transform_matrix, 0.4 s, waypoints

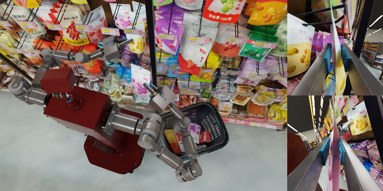R 240 -253 1038, 41 87 26, 87 -29 -39, 18. L 457 -89 1111, 51 -82 25, -86 -48 17, 19. Base. Head 19 26. Camera -217 -476 2044, 35 20 -92, 31 -95 -9
right matrix: 0.263 0.872 0.413 0.240 -0.393 -0.295 0.871 -0.253 0.881 -0.391 0.265 1.038; gripper: 0.018
left matrix: 0.013 -0.860 0.511 0.457 0.302 -0.483 -0.822 -0.089 0.953 0.165 0.254 1.111; gripper: 0.019
base: 0.000 0.000 0.000
head: 0.330 0.455

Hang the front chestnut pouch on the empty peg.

right matrix: 0.261 0.873 0.413 0.240 -0.391 -0.296 0.872 -0.253 0.883 -0.388 0.264 1.038; gripper: 0.003
left matrix: 0.230 -0.904 0.361 0.415 0.345 -0.271 -0.899 -0.091 0.910 0.331 0.249 1.130; gripper: 0.006
head: 0.330 0.457
